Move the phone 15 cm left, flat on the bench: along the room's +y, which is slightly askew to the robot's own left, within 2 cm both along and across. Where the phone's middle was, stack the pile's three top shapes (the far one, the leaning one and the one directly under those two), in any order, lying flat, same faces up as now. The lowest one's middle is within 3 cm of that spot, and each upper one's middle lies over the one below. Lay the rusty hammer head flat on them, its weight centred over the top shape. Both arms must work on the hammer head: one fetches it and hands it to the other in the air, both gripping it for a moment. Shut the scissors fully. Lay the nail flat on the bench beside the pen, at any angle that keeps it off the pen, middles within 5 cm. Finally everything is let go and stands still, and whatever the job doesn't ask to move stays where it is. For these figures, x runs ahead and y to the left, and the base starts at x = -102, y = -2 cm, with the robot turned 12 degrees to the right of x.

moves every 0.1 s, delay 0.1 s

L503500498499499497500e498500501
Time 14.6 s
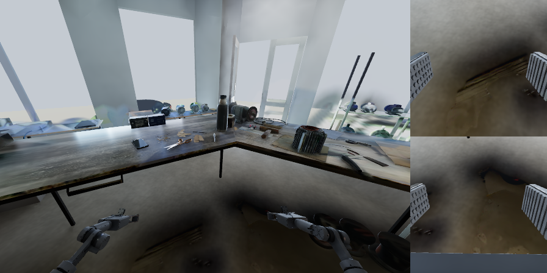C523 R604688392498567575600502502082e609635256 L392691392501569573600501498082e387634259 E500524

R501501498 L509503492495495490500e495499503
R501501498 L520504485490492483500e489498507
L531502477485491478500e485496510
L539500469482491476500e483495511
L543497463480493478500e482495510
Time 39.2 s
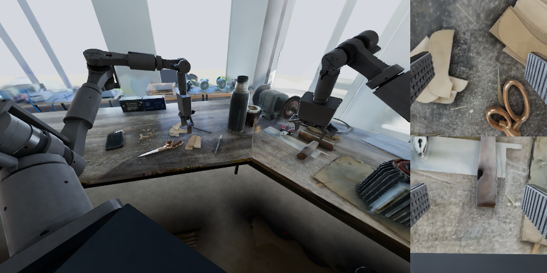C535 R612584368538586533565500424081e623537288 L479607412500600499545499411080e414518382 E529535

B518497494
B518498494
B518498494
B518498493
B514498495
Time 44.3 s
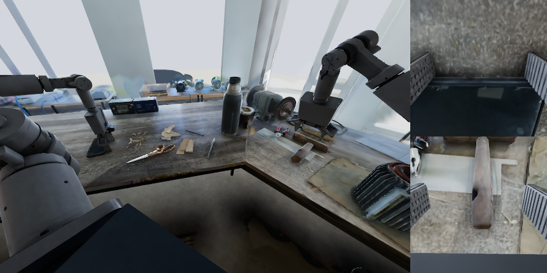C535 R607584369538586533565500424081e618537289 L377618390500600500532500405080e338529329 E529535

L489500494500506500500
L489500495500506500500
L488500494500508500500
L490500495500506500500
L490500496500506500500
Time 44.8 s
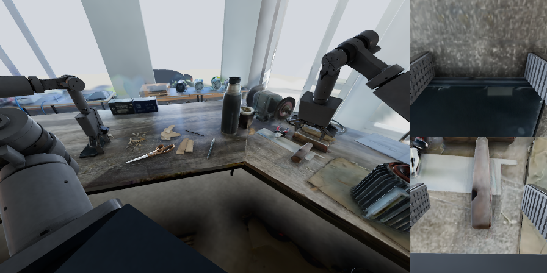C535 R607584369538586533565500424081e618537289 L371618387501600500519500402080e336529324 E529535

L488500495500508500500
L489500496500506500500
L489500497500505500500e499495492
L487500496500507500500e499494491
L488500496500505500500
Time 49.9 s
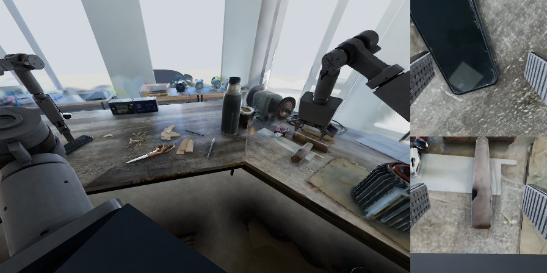C535 R607584369538586533565500424081e618537289 L336601387500600500578500438080e335523317 E529535

L535509532498495498500e510503537
L546510540498494498500e515503546
L557510545498493498500e521503552
L567509547498492498500e528502557
L575507548498492499500e536501559
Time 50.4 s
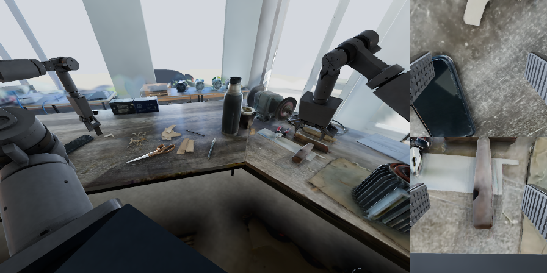C535 R607584369538586533564500424081e618537289 L359606406504600497586495449080e343524338 E529535

L582505546498492500500e543499559
L587503542499491501500e550497556
L589502536500491501500e554496551
L590499531500491501500e558493545
L588495525501491502500e561492539
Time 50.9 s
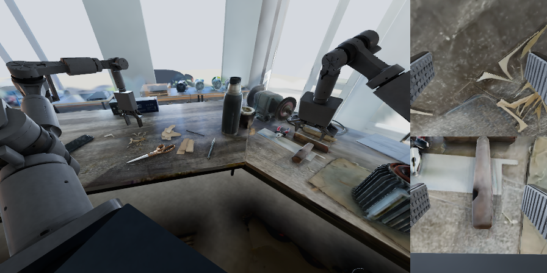C535 R607584369538586532564500424081e618537289 L402608427504600495594494466080e367523366 E529535

L583494519501492503500e560491532
L576494513502493502500e556491524
L566493509502494502500e549492517
L553494504502495502500e541493512
L539496502502496501500e530494507
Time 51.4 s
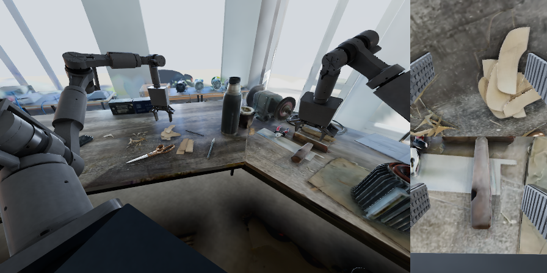C535 R607584369538586532564500423081e618537289 L440605435501600499598499482080e394519380 E529535

L522497501e518497504
L508499500e508499502
L502500500
hold
hold
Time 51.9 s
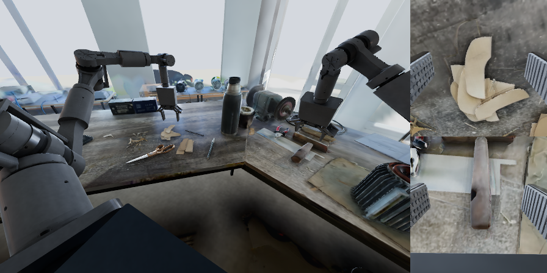C535 R607584369538586532564500423081e618537289 L448605436500600500599500484080e401518381 E529535

hold
L500503500500500500467
L499507500500500500467
L499508500500500500475
L499507499500500501494
L500506499500500501508
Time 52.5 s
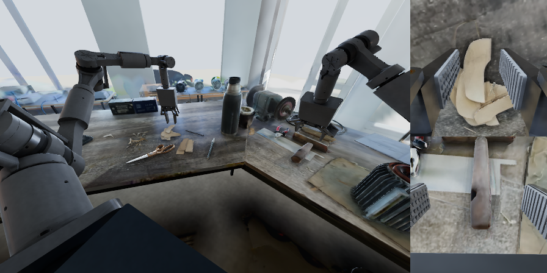C535 R607584369538586532564500423081e618537289 L449607436500600500599500484041e401518381 E529535

L500506500
L499506500
L499506500
L499505499
L499505499
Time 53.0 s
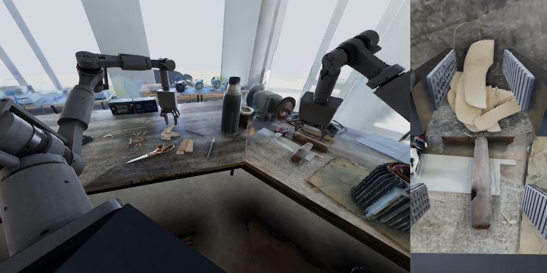C535 R607584369538586532564500423081e618537289 L448610436500600500599500484045e401519382 E529535

L500503500
L500503500
L499504500
L499505500
L500505500
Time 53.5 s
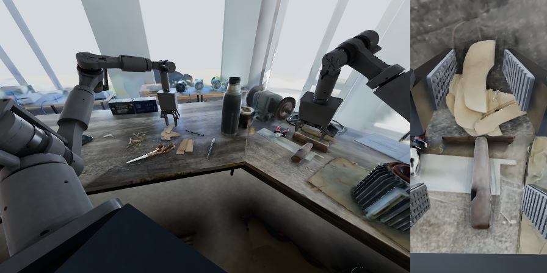C535 R607584369538586532564500423081e618537289 L448611436500600500599500484045e401520382 E529535

L500505500
L500505500
L499504500
L499502499
hold
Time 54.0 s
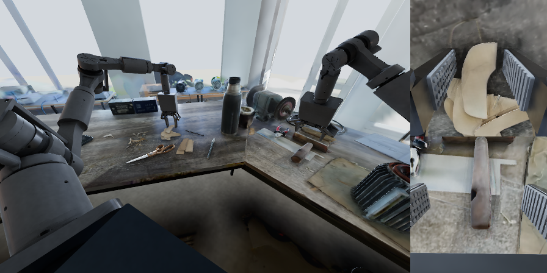C535 R607584369538586532564500423081e618537289 L448614436500600500599500484045e401521382 E529535

hold
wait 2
L500500500500499500495
L500500500500500500495
L500500500500500500495
L500500500500500500490
